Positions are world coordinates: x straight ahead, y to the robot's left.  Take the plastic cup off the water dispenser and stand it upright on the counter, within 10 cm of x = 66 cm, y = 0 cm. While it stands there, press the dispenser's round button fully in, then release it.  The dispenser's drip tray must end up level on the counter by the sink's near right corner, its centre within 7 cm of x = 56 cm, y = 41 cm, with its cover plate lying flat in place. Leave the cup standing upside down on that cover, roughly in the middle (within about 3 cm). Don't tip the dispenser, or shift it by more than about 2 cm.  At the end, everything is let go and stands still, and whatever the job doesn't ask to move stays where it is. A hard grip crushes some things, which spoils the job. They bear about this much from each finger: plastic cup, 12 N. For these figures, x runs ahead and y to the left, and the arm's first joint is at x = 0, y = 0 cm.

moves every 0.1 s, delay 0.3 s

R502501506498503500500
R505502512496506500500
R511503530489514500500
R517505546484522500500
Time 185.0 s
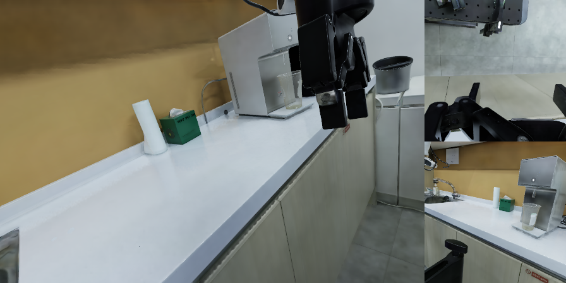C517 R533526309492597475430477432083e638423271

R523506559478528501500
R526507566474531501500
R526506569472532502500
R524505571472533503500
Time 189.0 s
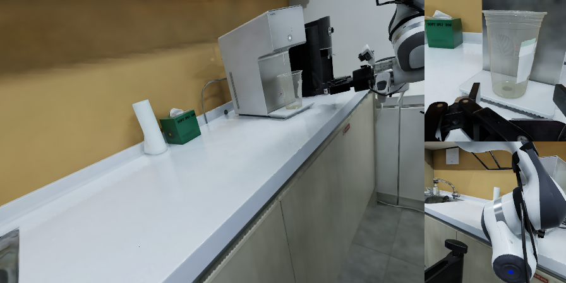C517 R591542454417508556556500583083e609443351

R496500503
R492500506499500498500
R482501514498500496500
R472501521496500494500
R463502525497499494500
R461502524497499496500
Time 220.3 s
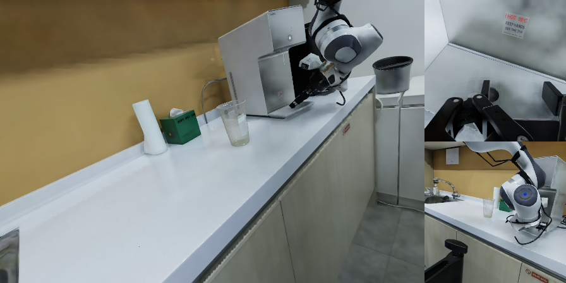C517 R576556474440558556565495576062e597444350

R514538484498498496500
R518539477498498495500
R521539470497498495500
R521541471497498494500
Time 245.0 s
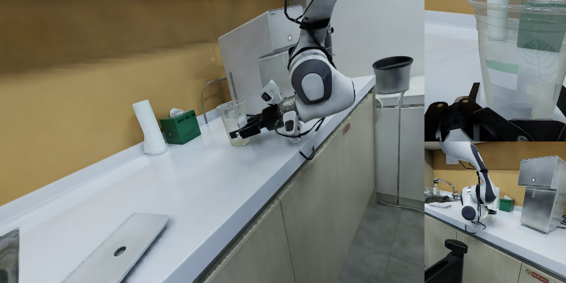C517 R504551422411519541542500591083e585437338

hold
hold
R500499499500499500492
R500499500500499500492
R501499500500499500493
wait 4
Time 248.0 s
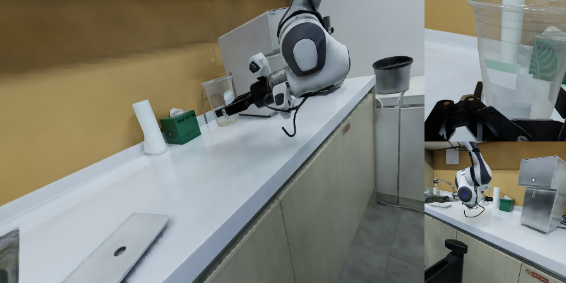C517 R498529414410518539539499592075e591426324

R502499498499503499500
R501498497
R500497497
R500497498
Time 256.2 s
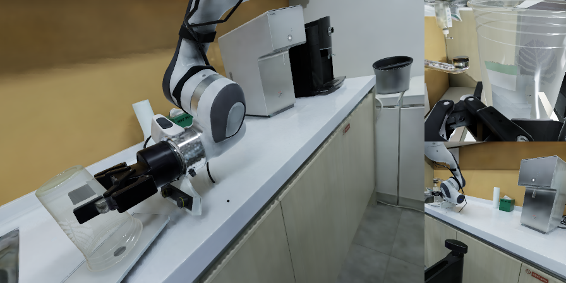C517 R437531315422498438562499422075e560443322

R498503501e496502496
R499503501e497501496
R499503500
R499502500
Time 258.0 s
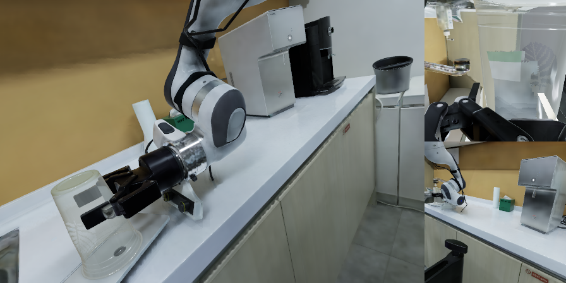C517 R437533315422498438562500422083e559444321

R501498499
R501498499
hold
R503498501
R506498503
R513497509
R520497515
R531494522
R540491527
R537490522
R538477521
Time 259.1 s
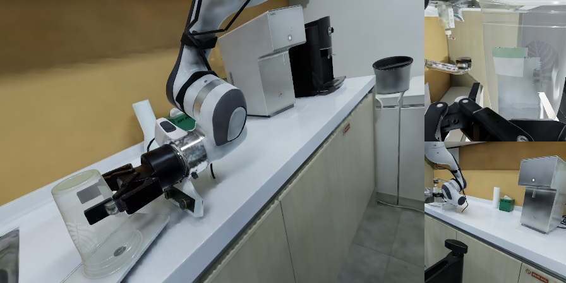C517 R438533318422497438562500422083e560444322

R538466518
R535452515
R533443513
R526455506499499497500
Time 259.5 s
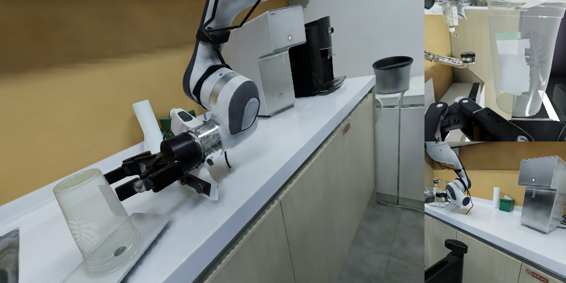C517 R447529327421496438562501421083e565440324

R521471500499499497500
R516488496499499497500
R513500495498499497500
R510504496498499497500
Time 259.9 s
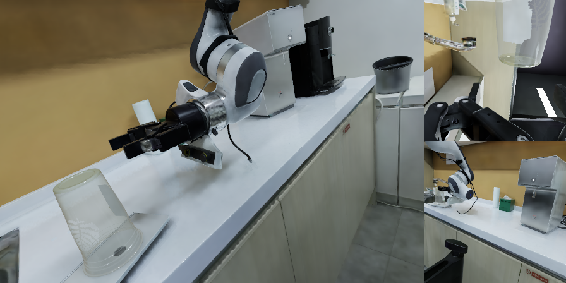C517 R452515331421496438562503421083e571434321

R509503497499499497500
R507500499
R505497500
R503496501
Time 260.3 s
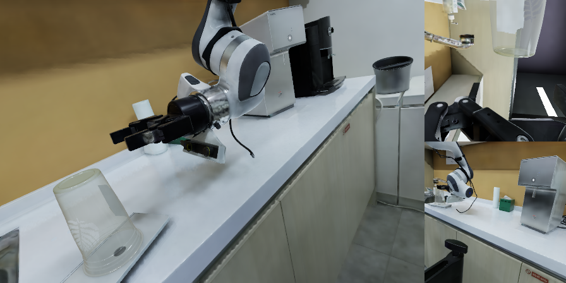C517 R454515330422497438562501422083e573432320

R501496500
R500498499
hold
R499501499
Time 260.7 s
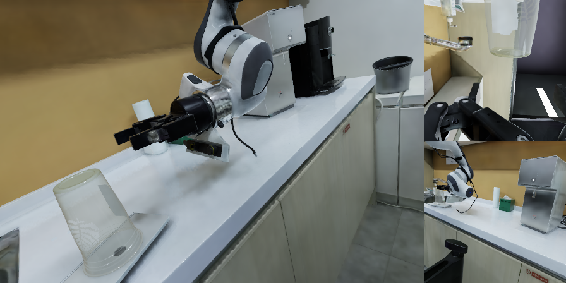C517 R455515330422497438562500422083e574432320

R499502500
R499502501
R499502501
R499502501
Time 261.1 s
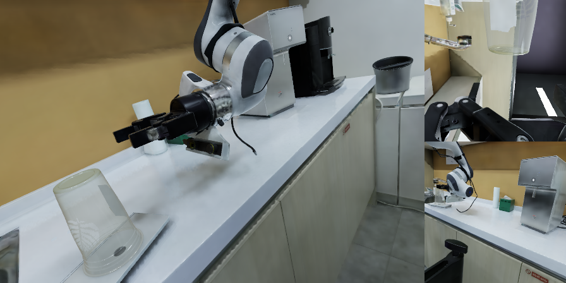C517 R455514330422497437563500422083e574431320

R499502500
R499502500
R499502500
R499502501
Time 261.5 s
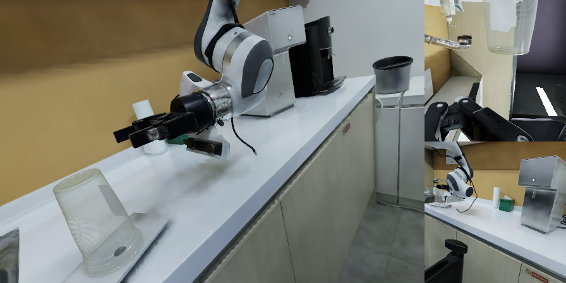C517 R455514330422497438563500422083e574431320

R499502501
R499502501
R499501501
R499501501
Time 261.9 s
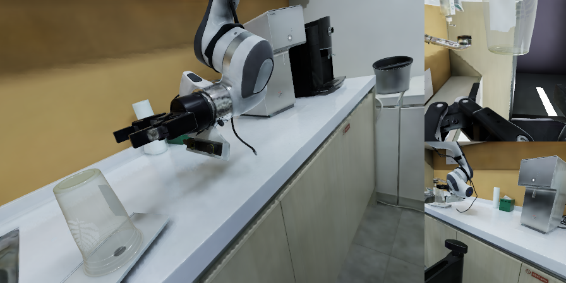C517 R455514330422497437563500422083e574431320

R499501501
R499501500
hold
hold
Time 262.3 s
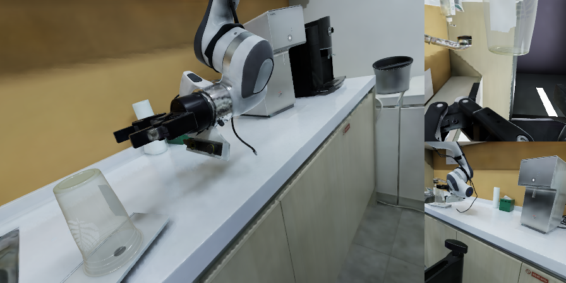C517 R455514330422497438562500422083e574431320

done
